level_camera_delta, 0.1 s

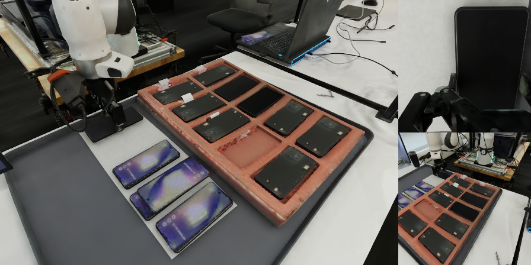R -244 448 504, 0 100 0, -66 0 75, 75. Camera 466, 1 69 72, 100 -2 0

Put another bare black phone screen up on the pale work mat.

R502507494499499499469
